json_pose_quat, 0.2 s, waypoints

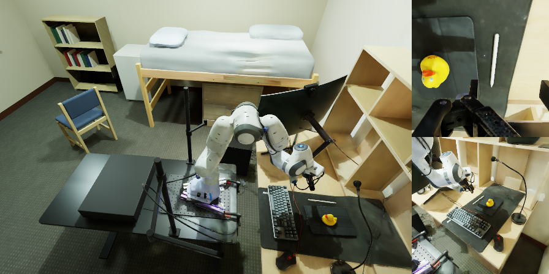R 615 25 174, 44 -2 -90, 3 100 -1, 70. Camera 50 -756 1233, -7 73 -68, 99 10 0
{"arm": {"position": [0.615, 0.025, 0.174], "rotation": [0.224, 0.015, 0.974, -0.009], "gripper": 0.070}}

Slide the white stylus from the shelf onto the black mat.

{"arm": {"position": [0.616, 0.026, 0.173], "rotation": [0.225, 0.015, 0.974, -0.007]}}
